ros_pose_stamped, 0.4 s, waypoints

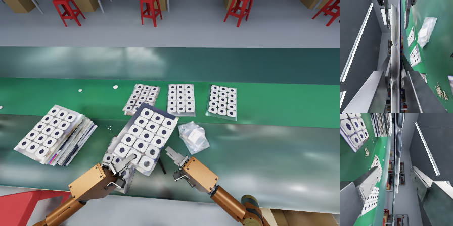R 663 -146 178, 62 78 -1, 1 1 100, 42. L 640 -22 183, 68 -74 -2, -1 2 -100, 10. Base. Camera 559 -167 626, 50 5 -86, 4 -100 -4
right_pose: {position: {x: 0.6633, y: -0.1463, z: 0.1776}, orientation: {x: 0.235, y: 0.670, z: 0.664, w: 0.232}}
right_gripper: {position: 0.0420}
left_pose: {position: {x: 0.6398, y: -0.0218, z: 0.1828}, orientation: {x: -0.258, y: 0.666, z: -0.652, w: 0.255}}
left_gripper: {position: 0.0100}
base: {forward: 0.0000, left: 0.0000, turn_left: 0.000}

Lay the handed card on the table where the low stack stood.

right_pose: {position: {x: 0.6912, y: -0.1083, z: 0.1797}, orientation: {x: 0.237, y: 0.672, z: 0.661, w: 0.235}}
right_gripper: {position: 0.0396}
left_pose: {position: {x: 0.6398, y: -0.0217, z: 0.1829}, orientation: {x: -0.259, y: 0.668, z: -0.650, w: 0.253}}
left_gripper: {position: 0.0000}
base: {forward: 0.0000, left: 0.0000, turn_left: 0.001}
